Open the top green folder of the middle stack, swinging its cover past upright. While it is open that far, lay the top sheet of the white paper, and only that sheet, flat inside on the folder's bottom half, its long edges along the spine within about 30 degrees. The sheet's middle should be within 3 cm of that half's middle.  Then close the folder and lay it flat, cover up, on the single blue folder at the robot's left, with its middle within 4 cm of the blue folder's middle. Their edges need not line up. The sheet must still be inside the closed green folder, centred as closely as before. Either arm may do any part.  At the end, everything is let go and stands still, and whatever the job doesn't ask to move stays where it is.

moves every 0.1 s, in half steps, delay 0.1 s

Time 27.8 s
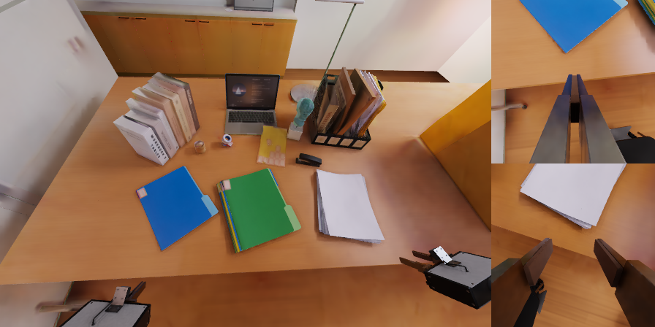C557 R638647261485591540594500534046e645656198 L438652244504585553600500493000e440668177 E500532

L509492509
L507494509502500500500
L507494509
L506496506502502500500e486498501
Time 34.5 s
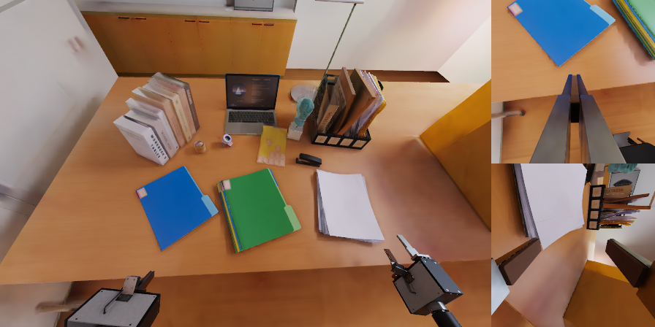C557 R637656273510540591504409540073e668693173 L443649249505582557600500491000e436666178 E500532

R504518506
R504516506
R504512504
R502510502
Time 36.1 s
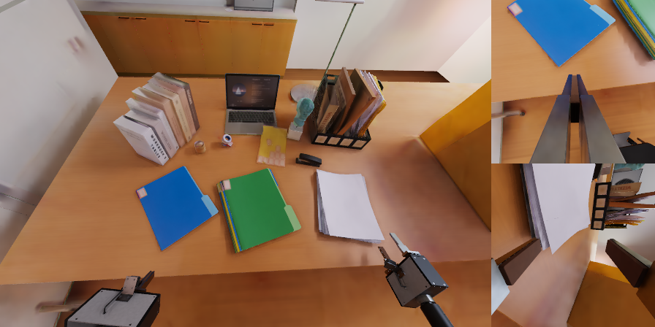C557 R639663276510540591504409540073e670697168 L443649249505582557600500491000e436666178 E500532

R500504502
R500504502
R502506502
R502506500
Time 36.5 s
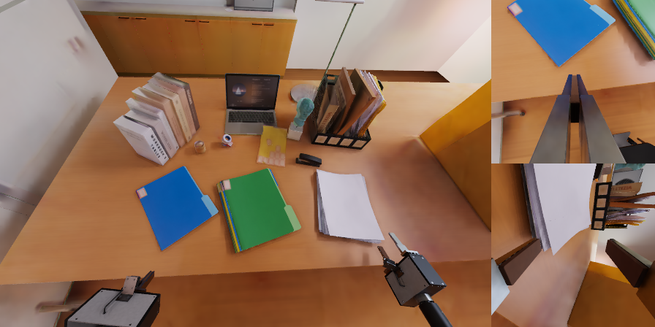C557 R639664276510540591504409540074e671697168 L443649249505582557600500491000e436666178 E500532

R502504500
R500504502
R500504502
hold
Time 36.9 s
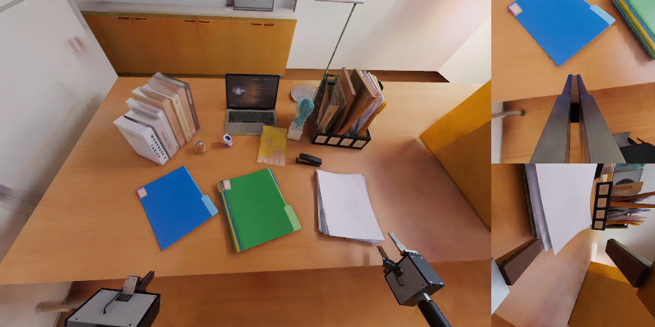C557 R639665276510541591504409540074e671697167 L443649249505582557600500491000e436666178 E500532

hold
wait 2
R499506510
R496512520500502502500
R496512520
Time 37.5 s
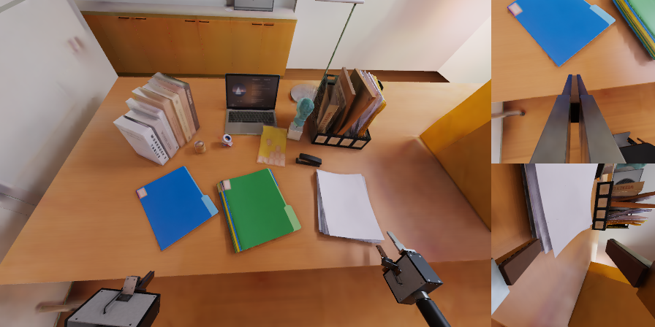C557 R639666278510541591504409540074e671697167 L443649249505582557600500491000e436666178 E500532

R496506520
R500504522
R504502522
R504500522
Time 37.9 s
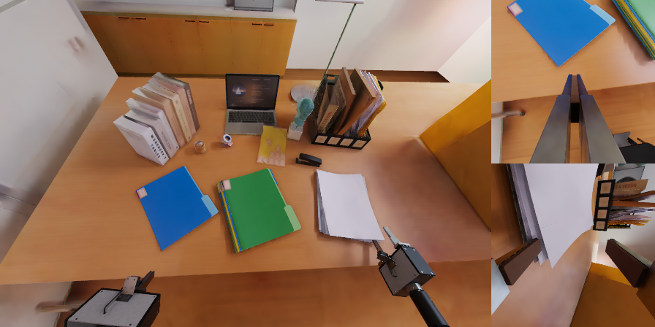C557 R639668283510541591505409540074e670696169 L443649249505582557600500491000e436666178 E500532

R513500519
R519500518
R523498518
R523498516
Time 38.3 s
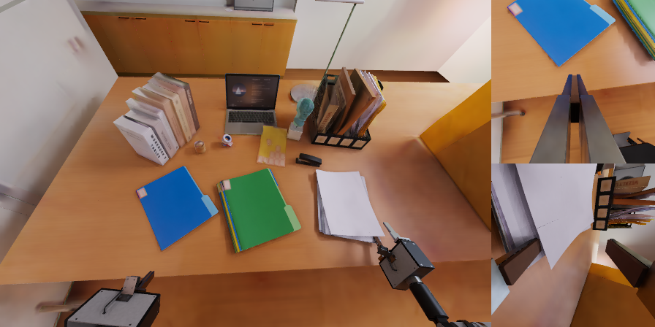C557 R642668287510541591505409541074e672695170 L443649249505582557600500491000e436666178 E500532

R523500516
R523500518
R521498518
R521498516
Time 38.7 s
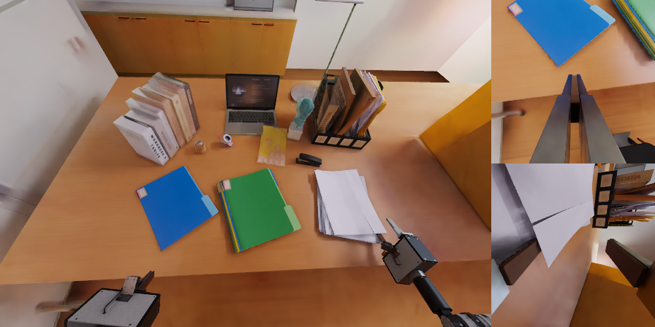C557 R647668291510541591505409540074e674694171 L443649249505582557600500491000e436666178 E500532

R523498516
R523498518
R523500518
R523500516
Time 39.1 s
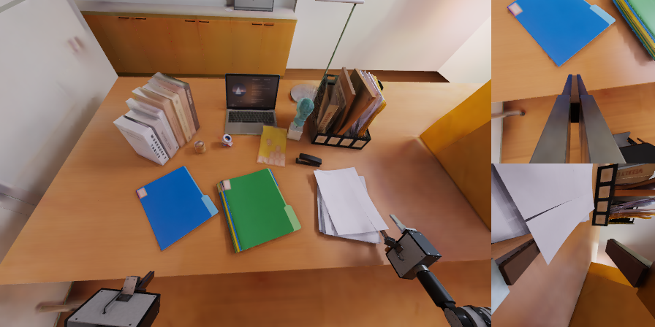C557 R652667294510541591505409540074e677692172 L443649249505582557600500491000e436666178 E500532

R521498516
R521498516
R513498511
R511500509
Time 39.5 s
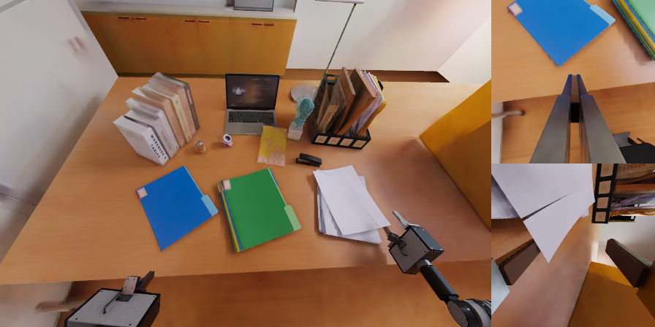C557 R655667297510541591505409541074e679691172 L443649249505582557600500491000e436666178 E500532

R513500511
R515498511
R508498499
R505498488
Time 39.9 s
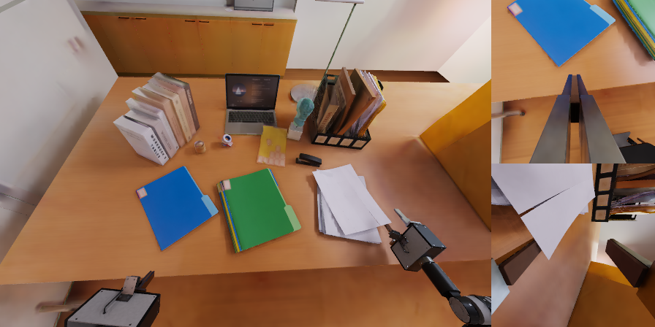C557 R658667299510541591505409540074e680691173 L443649249505582557600500491000e436666178 E500532

R503500486
R503500488
R501500488
R501498490
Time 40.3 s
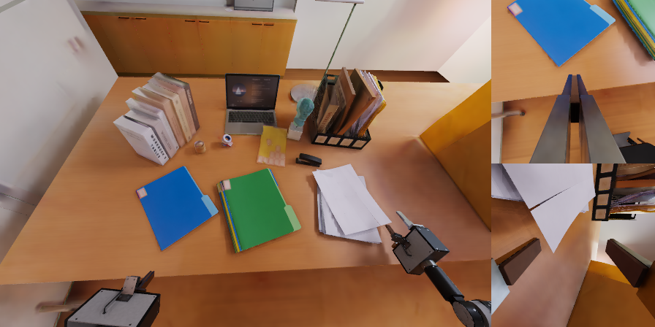C557 R658667296510541591505409540074e681692171 L443649249505582557600500491000e436666178 E500532

R503498492
R503500492
R501500492
R500500494
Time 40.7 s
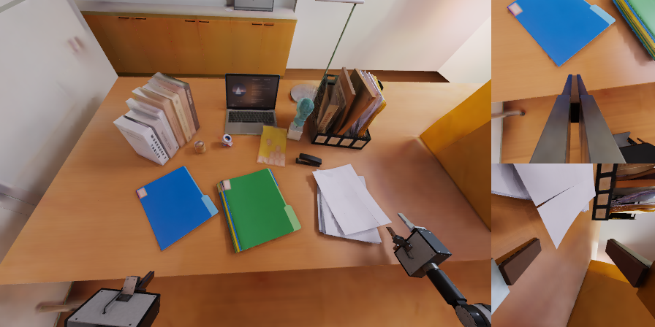C557 R659667294510541591505409540074e681692170 L443649249505582557600500491000e436666178 E500532

R500498494
R500498494
R500500496
R502500496
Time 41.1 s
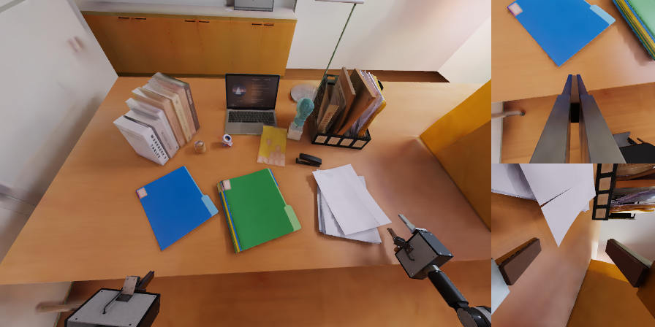C557 R659667293510541591505409540074e682693170 L443649249505582557600500491000e436666178 E500532

R502500494
R500500494
R500500496
R500498496
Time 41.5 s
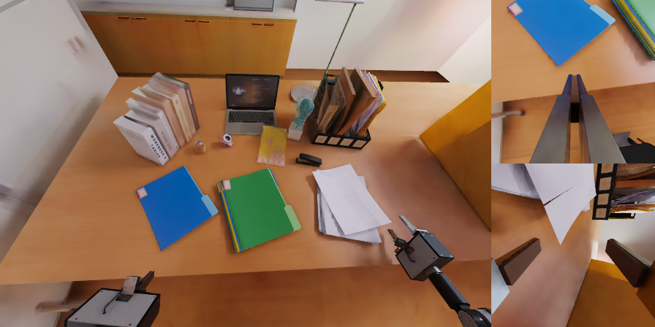C557 R659667292510541591505409540074e682693169 L443649249505582557600500491000e436666178 E500532

R500498496
R500500496
R500500494
R502500494
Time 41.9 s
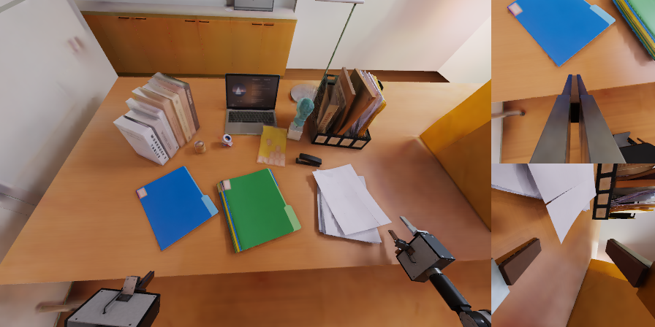C557 R659667291510541591505409540074e682693169 L443649249505582557600500491000e436666178 E500532

hold
hold
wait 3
R498488496498498502500 L508502497502500500500
R497478490496496506500 L517502493504500500500
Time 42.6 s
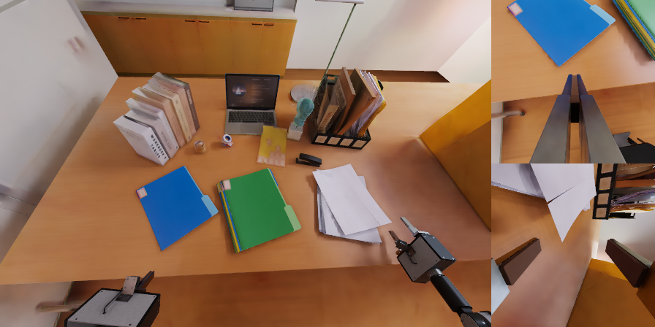C557 R659666290509542590505409542074e683693169 L444649249505582558600500492000e437667177 E500532

R497472488498496506500 L521504494504498500500
R497472490498496506500 L521504494504498500500
R495474490496496506500 L519506493504498500500
R497472490498496506500 L519506493
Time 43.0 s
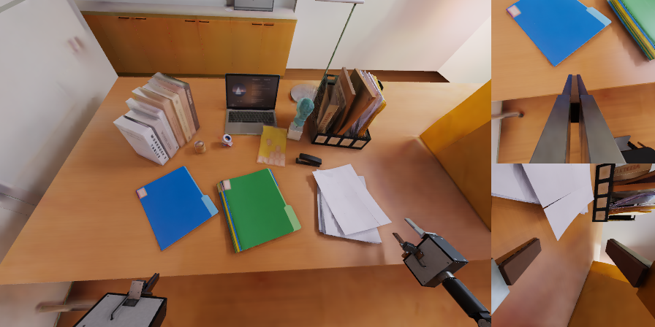C557 R658661287505545589508411545074e683690172 L448650248504580560600501493000e439669176 E500532

R498482494 L512504495502498500500
R497484492498496504500 L512502495504498500500e492508495
R491478489496494506500 L519504493e492510493
R491474489496496506500 L519504493504498500500
